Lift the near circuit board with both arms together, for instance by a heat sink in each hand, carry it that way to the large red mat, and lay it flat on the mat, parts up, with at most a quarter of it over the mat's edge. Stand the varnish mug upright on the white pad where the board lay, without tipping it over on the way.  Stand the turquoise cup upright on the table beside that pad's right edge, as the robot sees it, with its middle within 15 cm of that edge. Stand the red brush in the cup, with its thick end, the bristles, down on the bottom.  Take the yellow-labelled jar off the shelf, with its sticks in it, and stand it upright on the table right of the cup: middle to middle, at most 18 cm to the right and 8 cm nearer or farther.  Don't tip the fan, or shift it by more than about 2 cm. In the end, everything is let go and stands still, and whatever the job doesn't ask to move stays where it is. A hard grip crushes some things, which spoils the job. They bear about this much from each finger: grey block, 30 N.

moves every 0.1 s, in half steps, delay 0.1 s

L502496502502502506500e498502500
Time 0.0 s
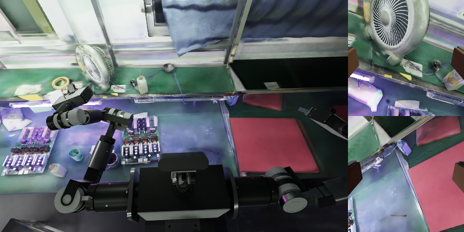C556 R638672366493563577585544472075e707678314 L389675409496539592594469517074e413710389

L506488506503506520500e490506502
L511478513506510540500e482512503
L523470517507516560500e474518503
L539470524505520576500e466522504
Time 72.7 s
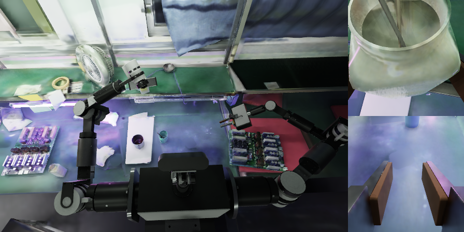C556 R568761406418557494492500600024e695717359 L453712444485571568597500522056e388691386

L548500378502500502490e546484496
L527498423e534488498
L511498472e510496498
L502500496
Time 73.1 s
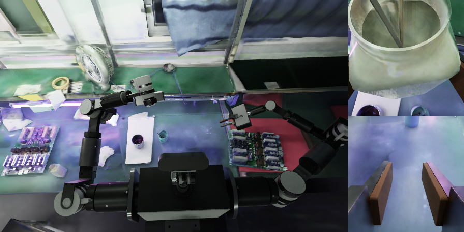C556 R568761406418557494492500600024e695717359 L461712423484571569598500522056e397688385

hold
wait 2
L520532507502504500490e510520504
L571618521504512504490e537566516
L630714514504524506490e569618519
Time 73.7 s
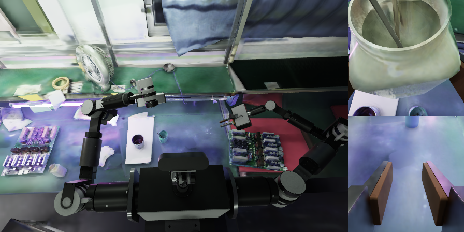C556 R568761406418557494492500600024e695717359 L466718425486570570598500519056e400693386

L665774473502538504490e586654510
L672784422496548502490e586660494
L651740391492546498490e575638481
L592650410492530498490e549586482
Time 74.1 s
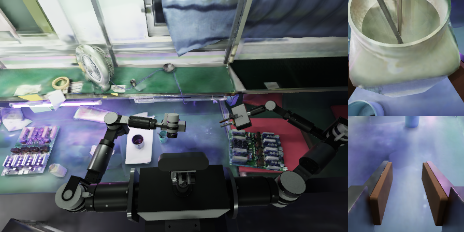C556 R568761406418557494492500600024e695717359 L501774416507569572599501489056e415721387

L532554461496512498490e516532493
L504508494
hold
hold
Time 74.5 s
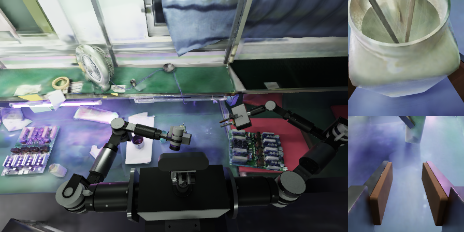C556 R568761406418557494492500600024e695717359 L509786407515571569598500480056e420730385

hold
L500506500
L500510500
L500514500
L500516500
L500516500
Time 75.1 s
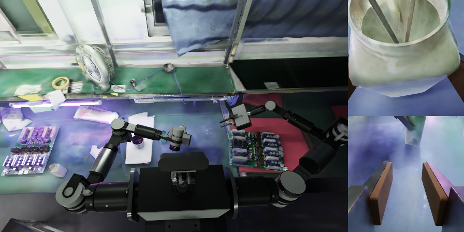C556 R568761406418557494492500600024e695717359 L509789407515571569598500479056e420732385

L500516500
L498516500
L498516500
L500512500
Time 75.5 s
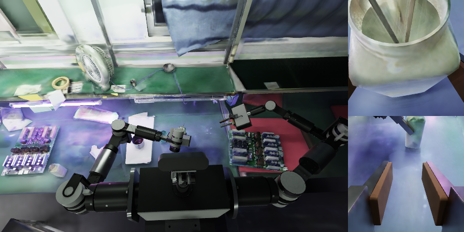C556 R568761406418557494492500600024e695717359 L509792407515571569598500480056e420733385

L500508500
L500504500
L500504500
L500502500500498500519
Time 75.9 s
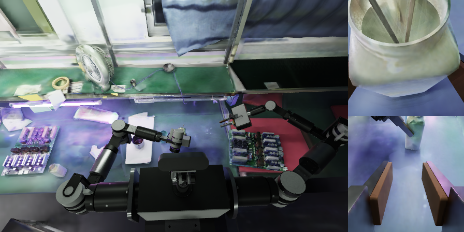C556 R568761406418557494492500600024e695717359 L509794407515571569598500479056e420734385

L500500500500498500519
L500500498500500500507
hold
hold
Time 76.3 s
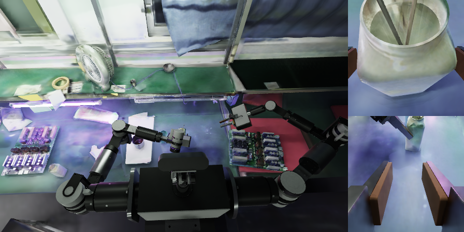C556 R568761406418557494492500600024e695717359 L509794407514571569598500480074e421734384

hold
L498492492
L497486482
L494466458
L489448437
L489444433
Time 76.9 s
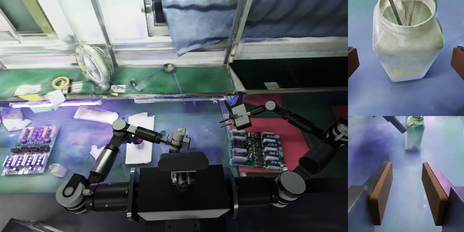C556 R568761406418557494492500600024e695717359 L507788401514571569598500481074e422732384

L489446433
L496470464
L502494494
hold
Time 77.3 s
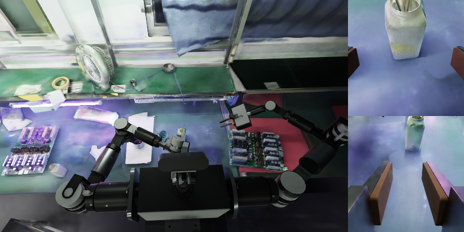C556 R568761406418557494492500600024e695717359 L506780390514571569598500480074e426728384

hold
hold
hold
hold
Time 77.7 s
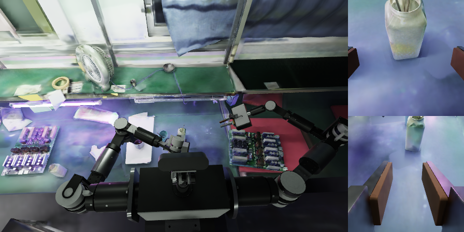C556 R568761406418557494492500600024e695717359 L506780390514571569598500480074e426728384

hold
hold
hold
hold
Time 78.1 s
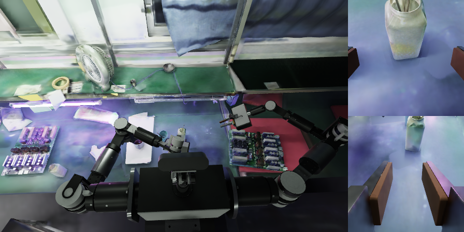C556 R568761406418557494492500600024e695717359 L506780390514571569598500480074e426728384

hold
hold
hold
hold
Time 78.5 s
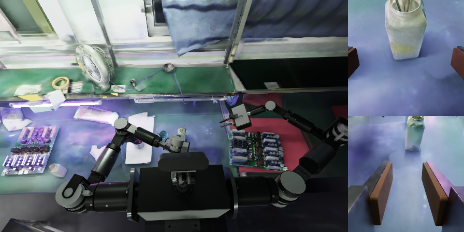C556 R568761406418557494492500600024e695717359 L506780390514571569598500480074e426728384

done
